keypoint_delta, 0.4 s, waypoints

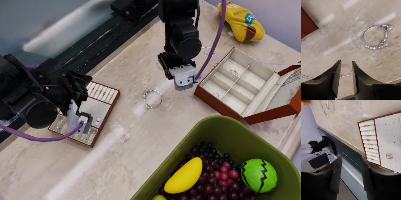R -184 497 296, 64 64 43, -46 76 -45, 39. L 72 545 367, 9 95 -29, -96 1 -27, 24. Camera 622, 0 89 45, 100 0 0

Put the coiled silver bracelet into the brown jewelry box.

R500500500502497502498504498 L453506478498499497491499488
